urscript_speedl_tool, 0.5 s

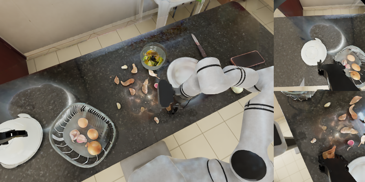R 161 627 166, -7 100 0, -3 0 100, 60. L -438 502 11, -7 100 5, 92 4 40, 61. Camera 645, 0 93 36, 100 0 0

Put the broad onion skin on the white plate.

speedl(in_tool([0.001, 0.000, 0.001, 0.00, 0.00, -0.01]), a=5) # right
rq_move(204) # right
speedl(in_tool([0.000, 0.000, 0.000, 0.00, 0.00, 0.00]), a=5) # left
rq_move(0) # left
